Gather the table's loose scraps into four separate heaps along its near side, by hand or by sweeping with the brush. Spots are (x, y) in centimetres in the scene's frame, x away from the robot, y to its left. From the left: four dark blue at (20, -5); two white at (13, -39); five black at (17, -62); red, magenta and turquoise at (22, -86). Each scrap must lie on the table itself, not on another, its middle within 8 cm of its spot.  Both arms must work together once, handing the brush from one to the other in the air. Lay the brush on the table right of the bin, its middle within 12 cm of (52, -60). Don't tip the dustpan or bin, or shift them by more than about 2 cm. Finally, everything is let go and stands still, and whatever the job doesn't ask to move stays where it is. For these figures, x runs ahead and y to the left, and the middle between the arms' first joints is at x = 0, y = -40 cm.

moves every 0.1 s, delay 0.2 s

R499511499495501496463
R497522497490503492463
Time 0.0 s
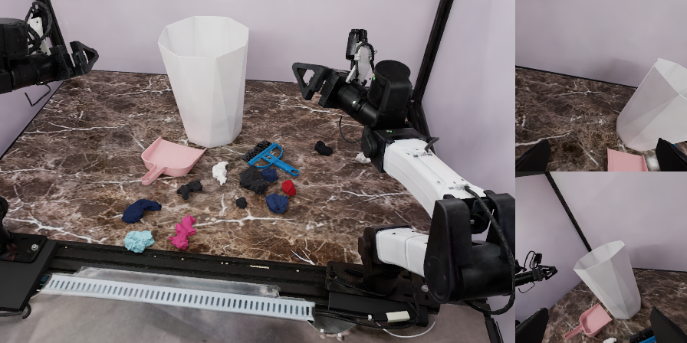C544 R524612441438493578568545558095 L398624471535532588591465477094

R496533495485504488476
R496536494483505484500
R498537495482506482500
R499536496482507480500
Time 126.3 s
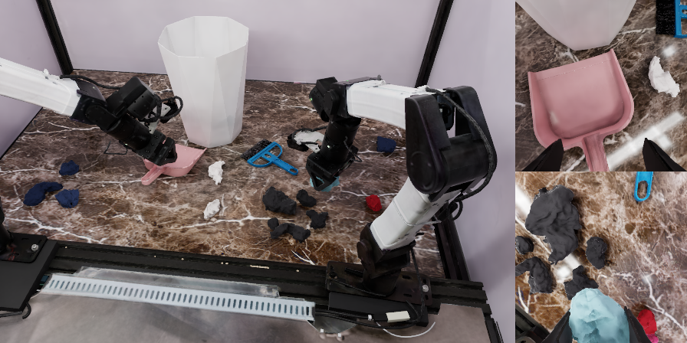C544 R537673421492599510566498575044 L443675448533584543581498442071

R535494506500492504500 L518499501501493503500
R535494507500492504500 L517500502501493503500
R534493509500492504500 L517500502501493503500
R533494512501492504500 L517500502501493503500
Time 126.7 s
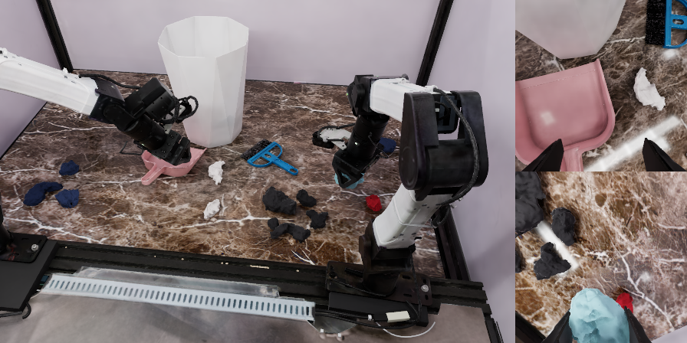C544 R552673423492599510566498575044 L451675447531584544583498444071

R533493516502492504500 L517500501501493503500
R534493518503493504500 L517500501501493503500
R534499518503493504500 L517500501501493504500
R533505519503493503500 L517500501501493504500
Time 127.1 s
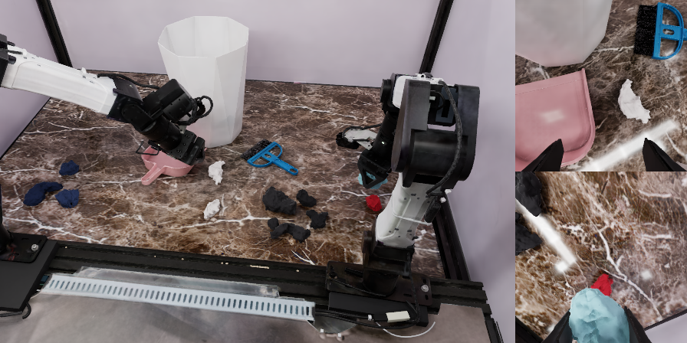C544 R565675424491599507565500576044 L459675447530585544585498447071

R531508519504493503500 L516500501501493504500
R523514520506494502500 L513501501501494504500
R516515521507495502500 L510501501501494504500
R510515520507495502500 L507501501501494504500
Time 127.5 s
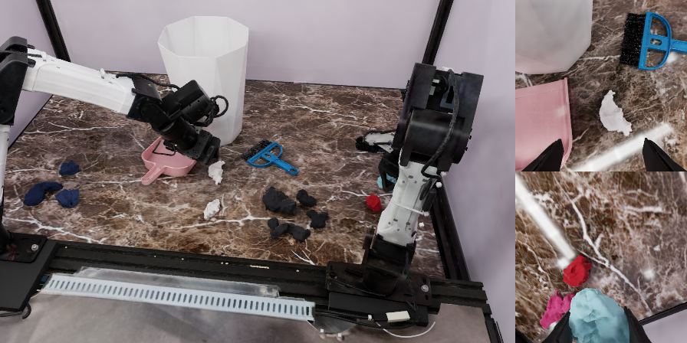C544 R577680425489599503564504577044 L467675447528585544586497449071

R504511515506496503500 L502500501502495504500
R500511511504497503500 L500500501502496504500
R497510509504498503500 L499500502502496504500
R496510508504498503500 L500500503502496504500
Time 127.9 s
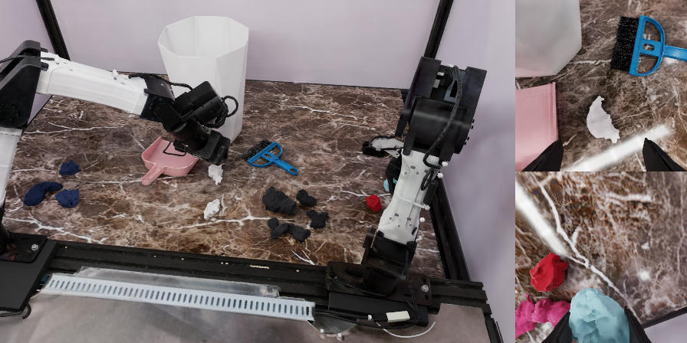C544 R581685428490599506562502579044 L472676447527586544587497452071

R495510507503499503500 L501500502502496503500
R495508508503499503500 L499500501502497504500
R496507509503499503500 L499500501502497504500
R495508508503499503500 L499499502503497503500
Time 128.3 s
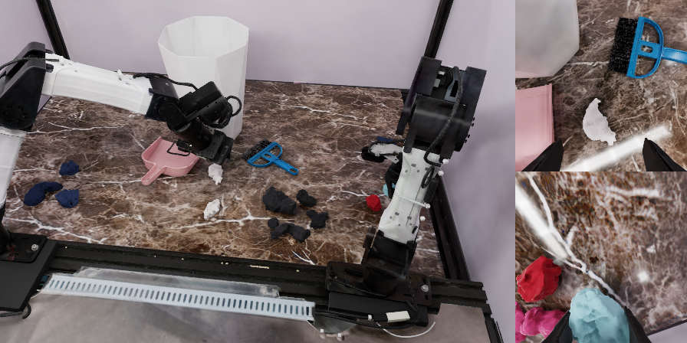C544 R581689428490599506561501579044 L474676447526586544588498453071

R495508507503499503500 L499499502503497503500
R495505507503499503500 L497500502503497503500
R495501507503499503500 L497500502503497503500
R495498508503499504500 L496500503503497503500
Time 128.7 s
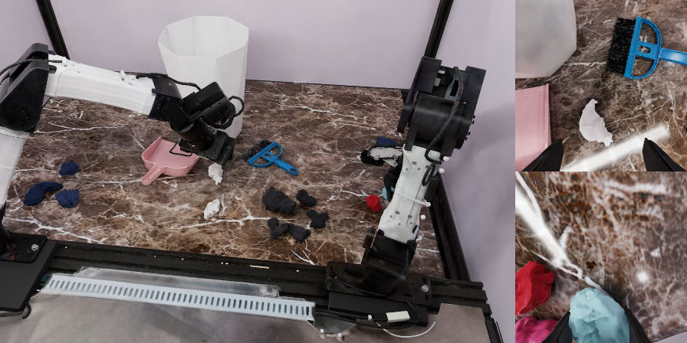C544 R581692428490599507561501579044 L475676447525586544588498453071

R495498506502499504500 L495499503503497503500
R494498506502499504500 L495499503503497503500
R495498506502499504500 L495499503503497503500
R495498506502499503500 L496499502502498503500
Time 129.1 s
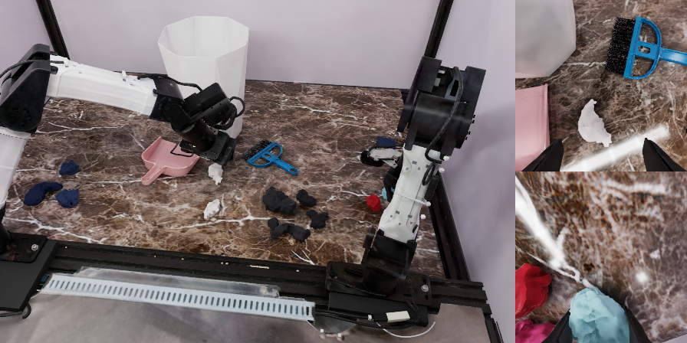C544 R581692429490599507561500579044 L475676447525586544589498454071

R497497505 L497500501
R499497505 L498500500
R500497504
R501497504
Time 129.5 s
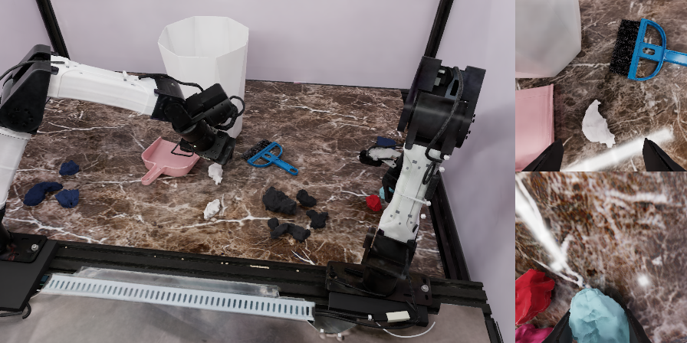C544 R580692429487599508561501580044 L474676447522586546589501455071

R501497503
R501498502
hold
hold
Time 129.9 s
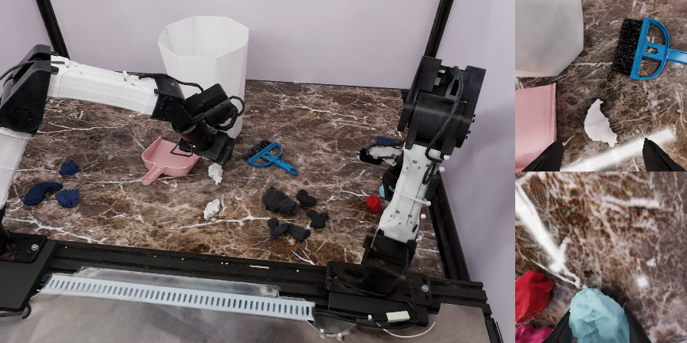C544 R580692430487599509560500580044 L474676447521586547590502455071

hold
R500500499499500500520 L500513502499500500500
R500500499500500500520 L500525503497500501500
R500486499499500500516 L500533504497500501500
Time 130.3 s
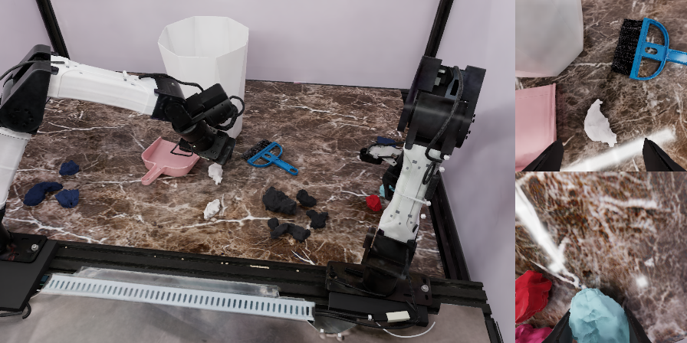C544 R580692430487599509560500580045 L474676447521586547590502455071

R500475498 L500535503497500500500
R500467498 L500530501497501499500
R500466497 L500523502497501499500
R498475494 L501515503498501498500
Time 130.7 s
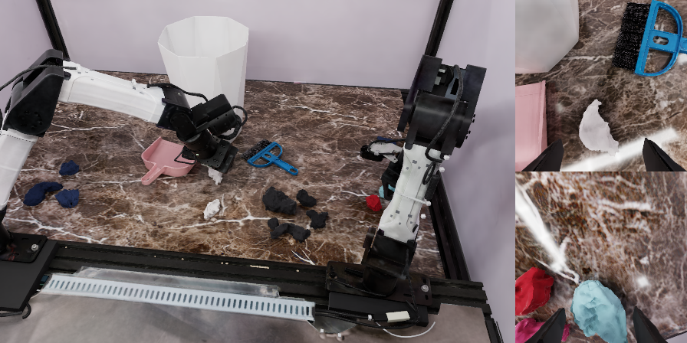C544 R581689431487599509560501580063 L474683447519587546589504455071

R497480493 L500514503
R497483493 L498514503
R498482495 L497515503
R499482497 L496516503
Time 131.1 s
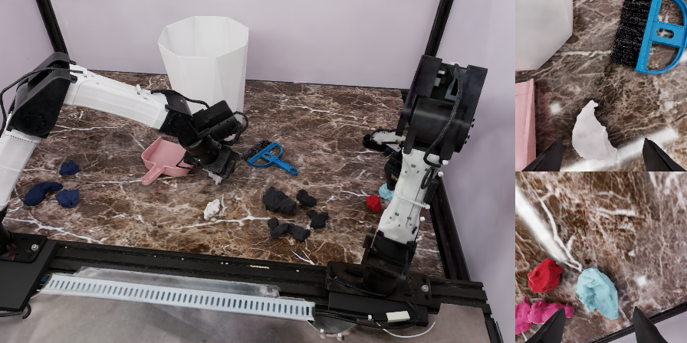C544 R581682431487599508560501580063 L475686447520587545589503455071

R499483497 L497516503
R499484496 L496515503
R500484497 L496514503
R500484497 L495514503
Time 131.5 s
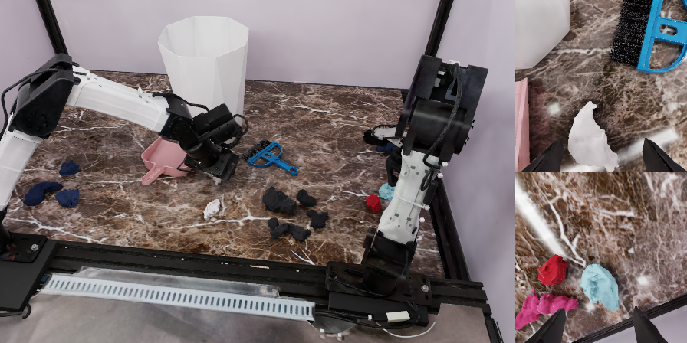C544 R581678431486599508560502580063 L475689447520587545589502455071

R500487498 L496512503
R499491497 L496510503
R499493497 L495509503
R500494498 L495508503
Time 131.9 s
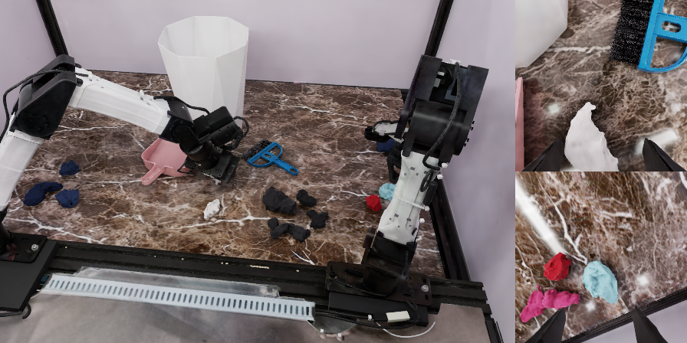C544 R581676431486599508560502580063 L475690447520587545589502455071

R500494498 L495508503
R500494499 L496507503
R500494499 L498503502
R500497499
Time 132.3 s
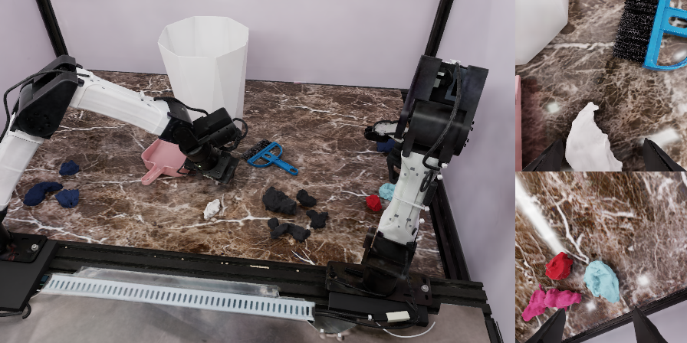C544 R580675431486599508560502580063 L474692448520587544590502456071

hold
hold
hold
hold
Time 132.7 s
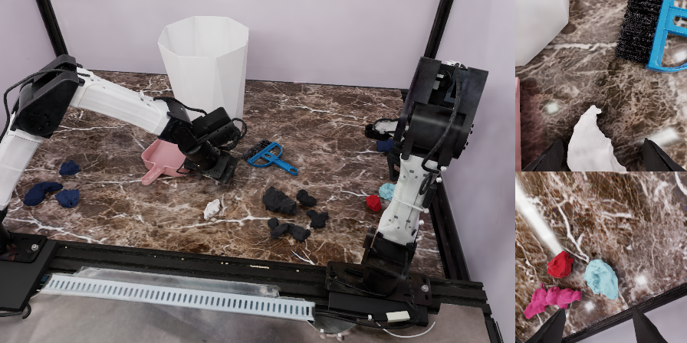C544 R580674430487599509560501580063 L474692448521587544589501455071

hold
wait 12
L499500499500500501460
L499500499500500501460
L499500499500500501460
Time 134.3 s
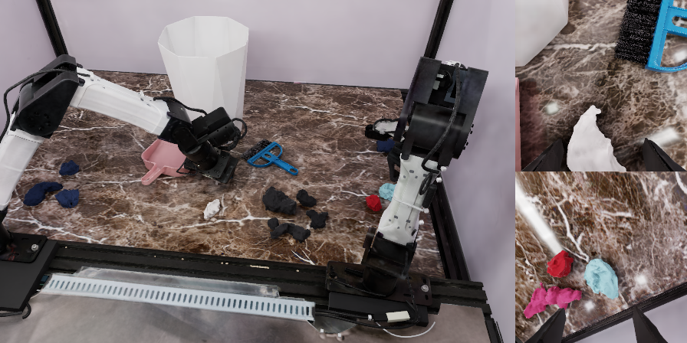C544 R580674430487599509560501580063 L474692448521587544589501455064

L498500500500500501466
L499500500500500501467
L499500500500500501467
R501501511504506502518 L498486499500500501504
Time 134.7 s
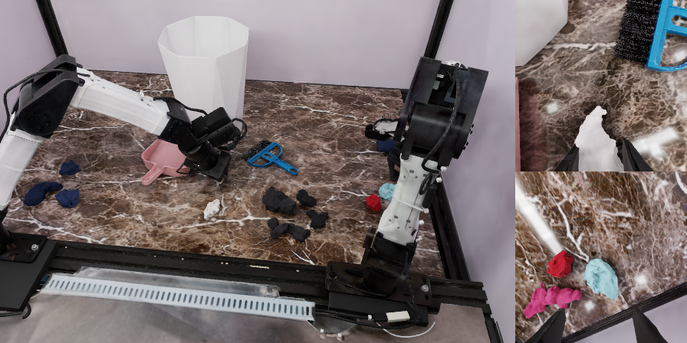C544 R580674430487599509560501580063 L474692448521587544589501455034

R503501521508512504518 L498472498
R504501532511517506511 L496459495500502501500
R503501539514519508500 L496447493500503499500
R504500542515521509500 L497439487502504495500
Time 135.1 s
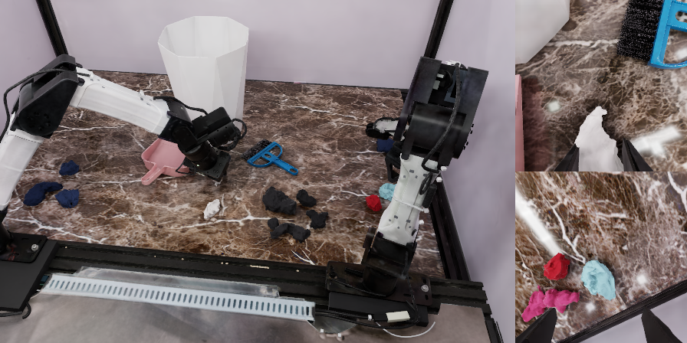C544 R581674432487599511564499577080 L473692448518589543589503455034

R505498545517522509500 L500433482503505492500
R505497546517522509500 L498442473503506491500
R506497546518522509500 L491457465502506493500
R505498545517522509500 L486475462501506495500
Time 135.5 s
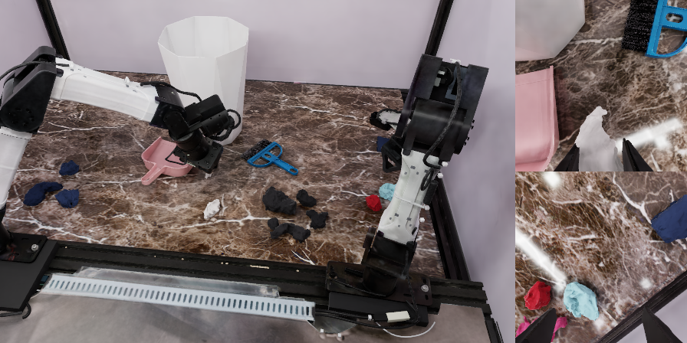C544 R582675442485596524577496564080 L469681444518589542588505452034

R504499544517522510500 L485483463501505495500
R503500544517522510500 L488490465501504494500
R504499545517522510500 L491493467502503492500
R503498546518521509500 L498502474502502490500
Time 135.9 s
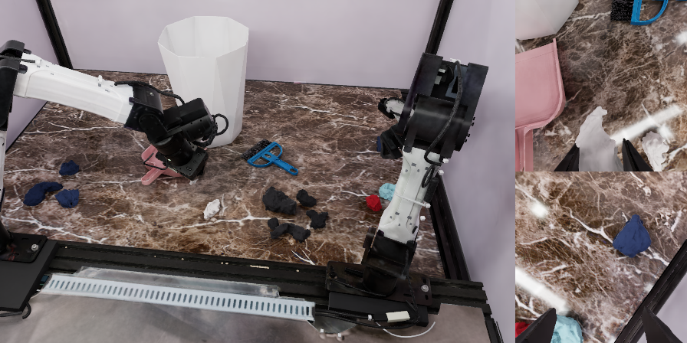C544 R584675453486591540589493546080 L461677431518590539583507445034

R502496545518519509500 L504508482502501488500
R500495537515515507500 L511504493502500487500
R501494533514513506500 L517502500503498486500
R500494529513511505500 L522499502503498486500
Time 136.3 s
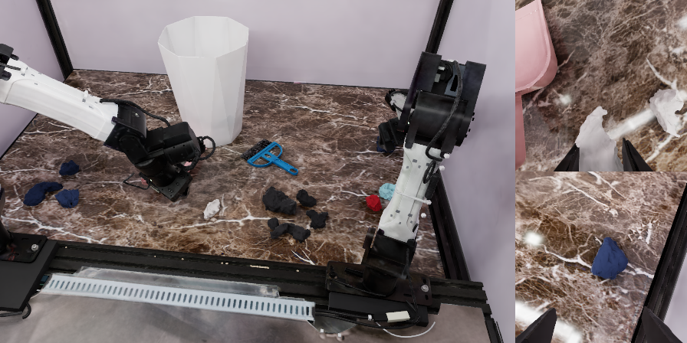C544 R586677462490585552597495526080 L454683422517591537579510440034

R500495526511510504500 L523500502503498486500
R501497523510508503500 L520502502502499488500
R501497521509507502500 L518503502502499490500
R502497518508506502500 L517503502502499491500
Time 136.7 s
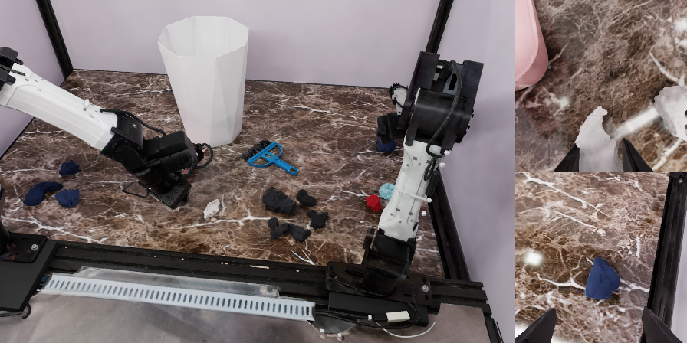C544 R586676469492579560599498515080 L454687421521590538579507439034

R501497516507506501500 L517504502501498492500
R501497515507505501500 L516506502501498493500
R501497515507505500500 L515508502501498493500
R501498513506504500500 L514507502501499493500
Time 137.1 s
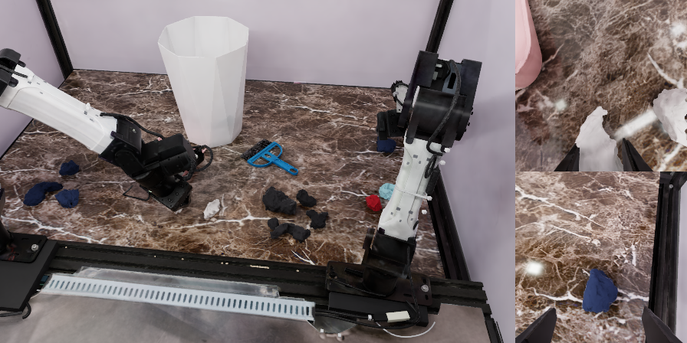C544 R587676472494577564600500509080 L455689421523589538579505439034

R500498511505503500500 L513504502501499493500
R500497509505502500500 L514500502501499493500
R499497508504501499500 L515498502501498493500
R499497507504500499500 L514498502501498494500
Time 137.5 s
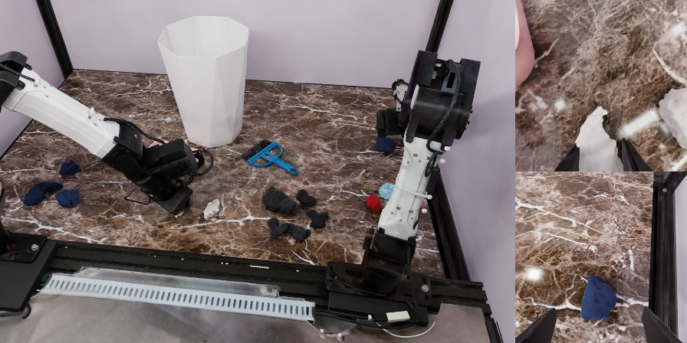C544 R587676474496575566600501505080 L455691421523589538579505439034

R499498506504500499500 L513498502501498494500
R499498505503500499500 L513497502501499494500
R500499503 L513496502501499494500
R500499502 L510496501501499495500
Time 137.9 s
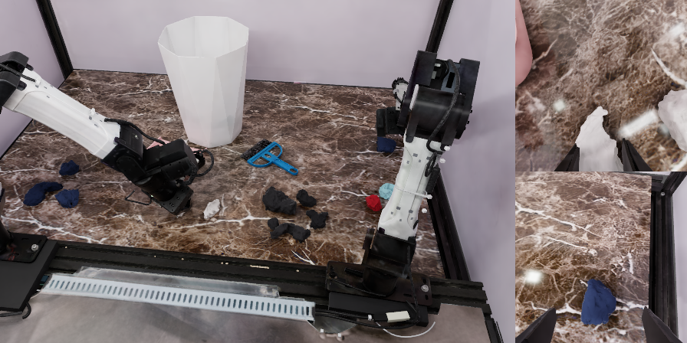C544 R587675475496574568600501504080 L455692421524589538579504439034

L507497501501499497500
L504498500
L502498501
L501498501
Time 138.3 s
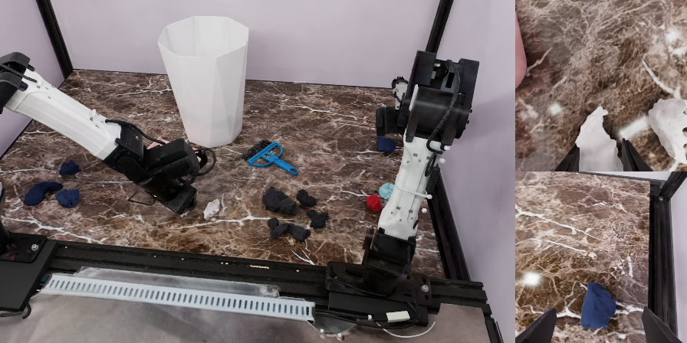C544 R587675476497572569600500504080 L458691422528588539580501440033

L501498502
L501498501
L501498501
L501498501
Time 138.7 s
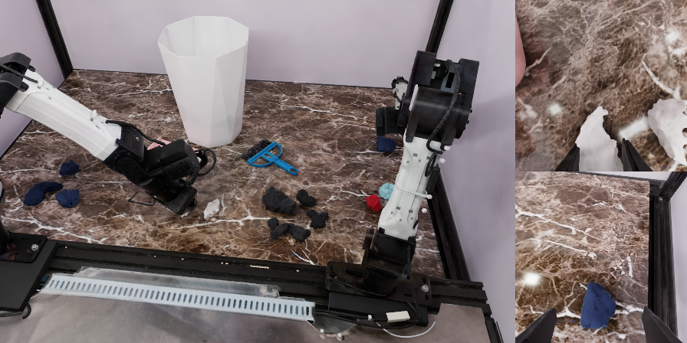C544 R587675476497572569600500504080 L458691422528588539580502440033

hold
hold
hold
hold
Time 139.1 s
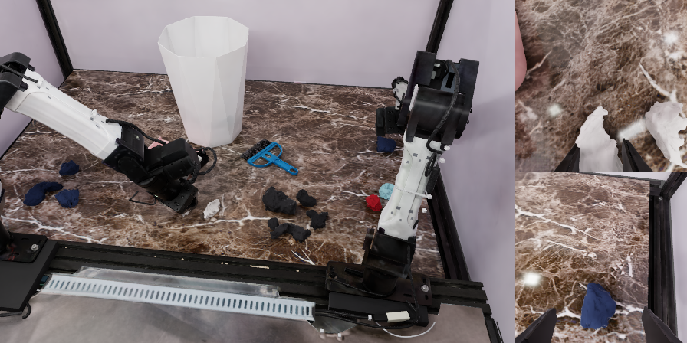C544 R587675476497572569600500504080 L459691422528587540580501440033

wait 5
L499501500500500500520
L499500500500500500520
L497486497500501500515
L496471493
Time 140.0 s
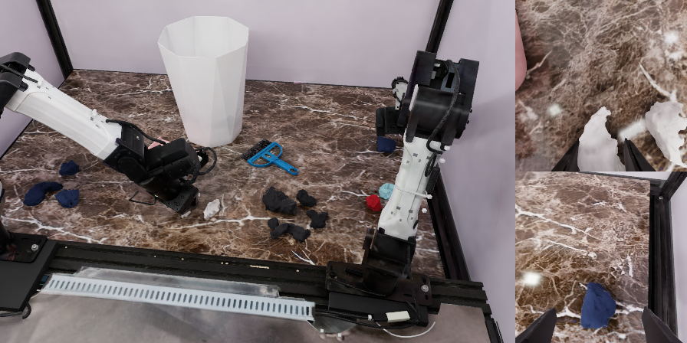C544 R587675476497573569600500504080 L459691422528587540580501440044

L495460491500502500500
L493452482500504498500
L489451473500504496500
L484459469500505498500
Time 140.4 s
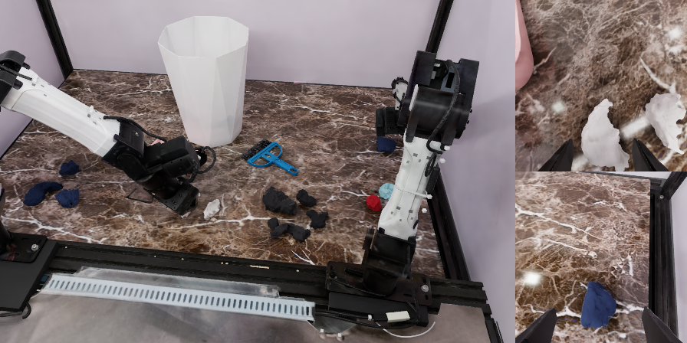C544 R587675476497573568600500504080 L457687420526588539579503439052

L479470464500504499500
L473480462500504501500
L470487463
R500504501 L468491462500502502500
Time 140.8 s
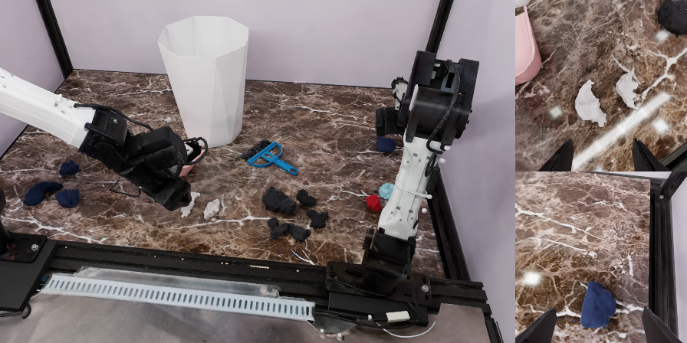C544 R587675476497573568600500504080 L456675411532587537575501434052

R500509502 L469493462500502501500
R500512503 L469494464500502500500
R500517505 L469495464500502500500
R500517507 L469495464500501500500
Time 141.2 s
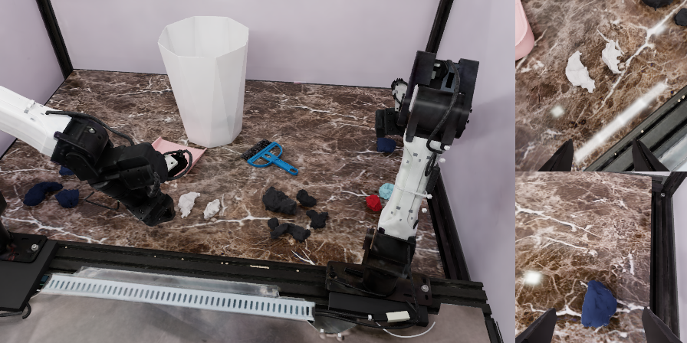C544 R587677475497574567600501504080 L449672398533587535571502429052

R501516508504500499500 L471496466500501500500
R502515508504500499500 L470497466500501500500
R502512509505500499500 L471497471
R503509509505500498500 L473497475500499500500
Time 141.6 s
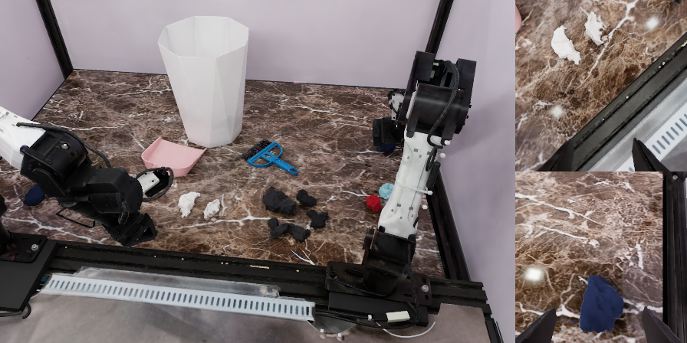C544 R586684474496575565600502505080 L443670384536587533566501425052

R502507509505500498500 L476497481501499500500
R502502508505500499500 L481498491
R502501508505500499500 L484498494
R502500508504500499500 L485498496
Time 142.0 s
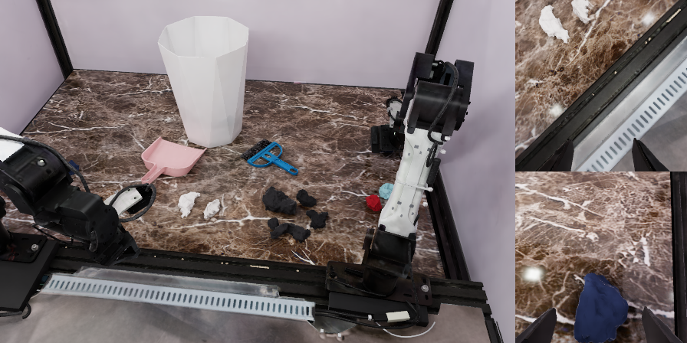C544 R586689475496575566600502505080 L438670374536588532564501423052

R502501507504500499500 L486497495501499500500
R502502506503500499500 L487497494
R502501506503500499500 L489496496
R502501506503500499500 L490496496
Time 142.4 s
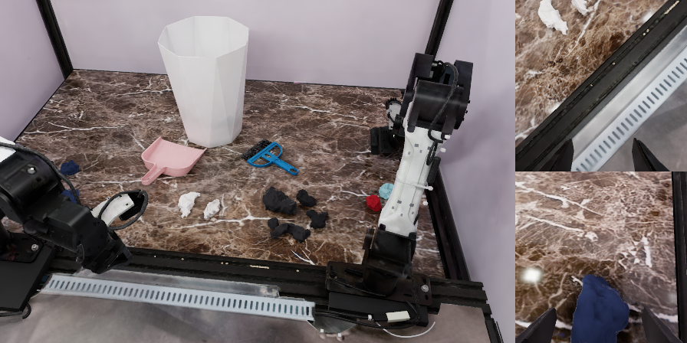C544 R586691475496575566600501505080 L435670371536588532564502423052

R502501506503500499500 L491495496500499499500
R502501506503500499500 L492495496
R501500505503500499500 L494495498
R501499505503500499500 L495495500
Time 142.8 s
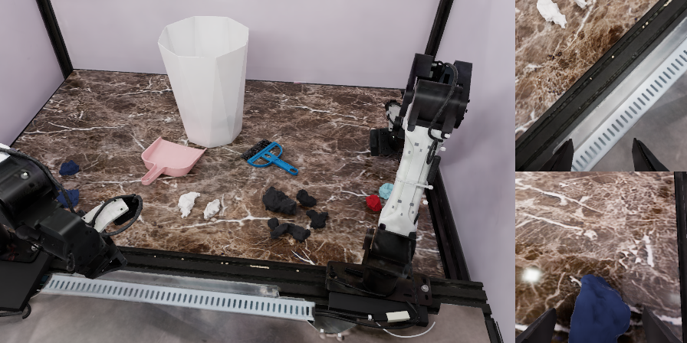C544 R586692475496575566600501505080 L433670369535588532563503423052

R501499504 L496495502
R501499504 L497495502
R501499504 L497495502
R501499504 L497494502
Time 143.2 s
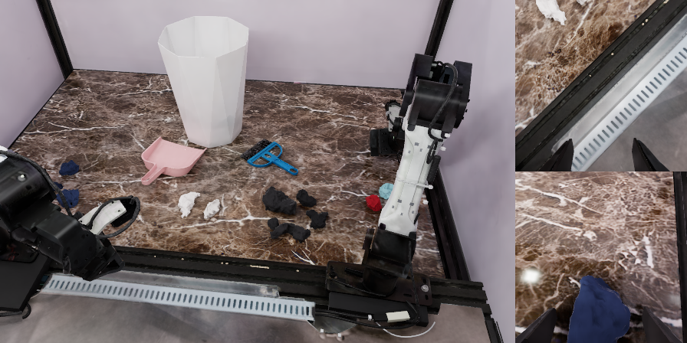C544 R586692476496574567600501505080 L432670368535588532564502423052

R500499503 L497495502
R500499502 L498495502
L499498501
hold
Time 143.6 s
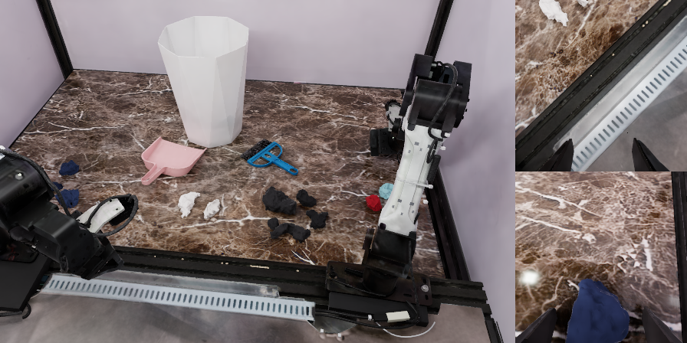C544 R587692476497573568600500505080 L432669368536588532564502423052

hold
hold
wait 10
R500499500500500500460
R500499500500500500460
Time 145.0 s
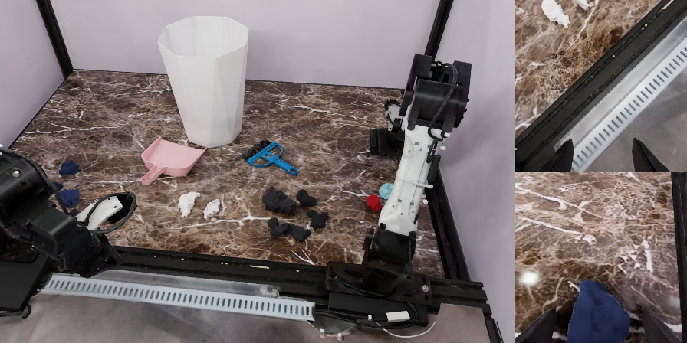C544 R586692477497573568600500505080 L432668368537587532564501424052

R500499500500500500460
R500499500500500500460
R500499500500500500460
R500499500500500500460
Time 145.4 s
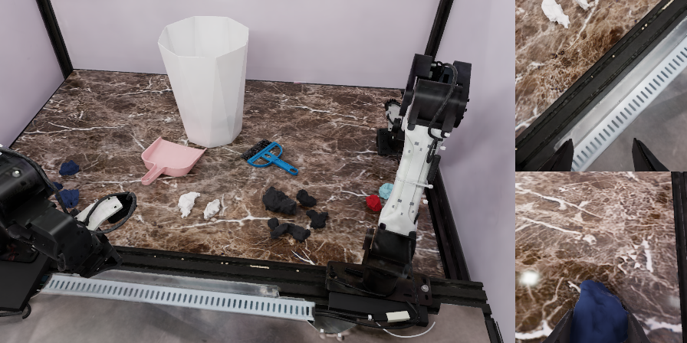C544 R586692477497573568600500505043 L432668368537587532564501424052

R498478499500499501504
R495457499501497501500
R480444496502494501500
R465434497504491501500
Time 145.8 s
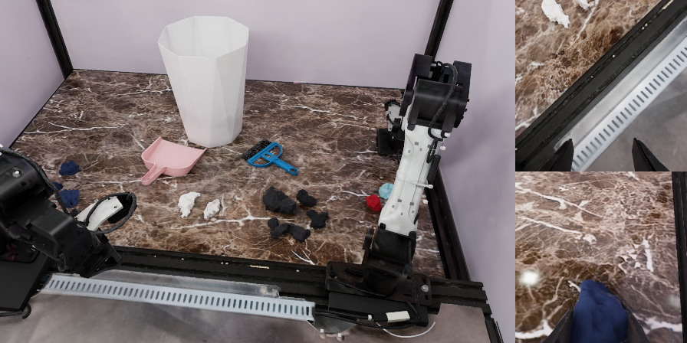C544 R586692476496574568600501505043 L432668368536587532564502424052

R453446496504489501500
R447465492502489502500
R452481490500491503500
R454491486499493503500
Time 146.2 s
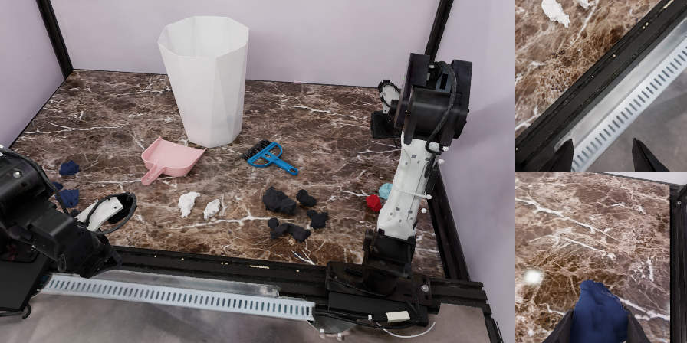C544 R577675476492571570599499512043 L432668368536587533564502424052

R455495484499494503500
R456495485500495502500
R456494487501495502500
R457493488502495501500
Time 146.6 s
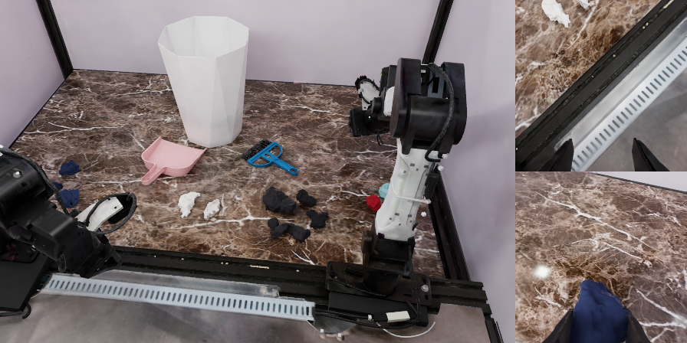C544 R562673473484570569598501522043 L432668368536587533564502424052

R459493490502495501500
R459492491503496501500
R459490493504496501500
R460490493505496501500
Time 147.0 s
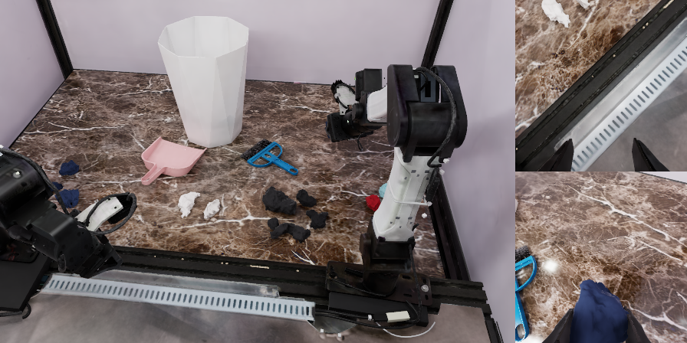C544 R547673469477571566596503529043 L432668368536587533564502424052

R460489494505496501500
R460489494506496501500
R461489495505496501500
R460490494505496502500
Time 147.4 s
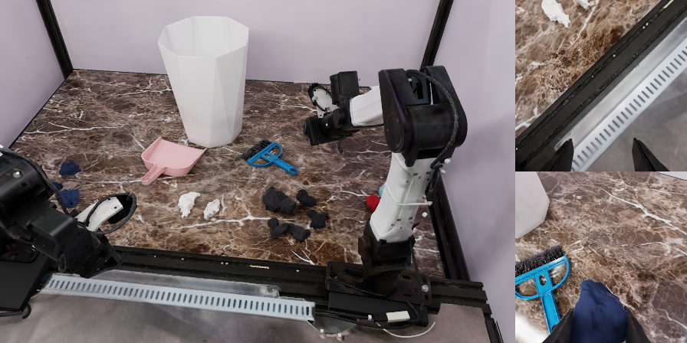C544 R532673466472571565593504537043 L432668368536587533564502424052

R460489495505496502500
R460490496505497502500
R459491496505497502500
R458492497505497502500
